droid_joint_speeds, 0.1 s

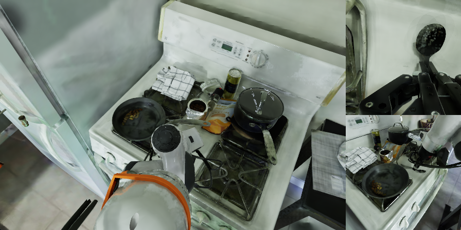R joints 31 -3 -17 -151 -19 168 24, 491 140 17, 34 4 -94, -12 99 -1, 7. Camera 151 -12 797, 52 28 -81, 48 -88 1

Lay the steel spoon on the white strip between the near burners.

[0.01, -0.01, 0.00, -0.01, 0.02, 0.01, -0.04, 0.96]
